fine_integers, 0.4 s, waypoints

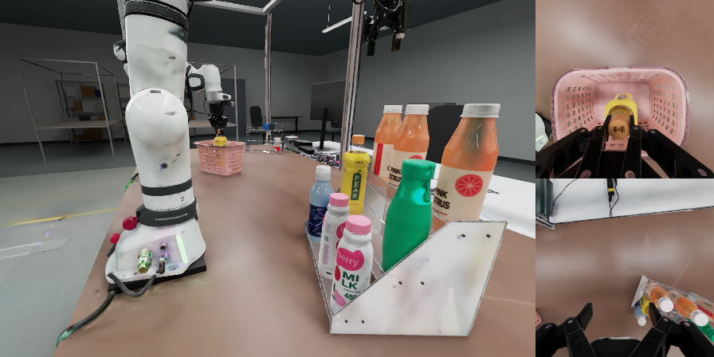R 602 -539 522, 9 6 -99, -5 -100 -6, 87. L 287 266 233, 9 5 -99, 54 -84 1, 31. Camera 19 -1100 377, 37 88 -29, 92 -38 0
60249,-53880,52237,-30770,802,-1298,8700,28666,26622,23326,-29903,-8679,-1616,3088

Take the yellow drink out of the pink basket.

60249,-53882,52236,-30771,803,-1298,8700,28557,26061,36574,-30008,-8225,-1550,3
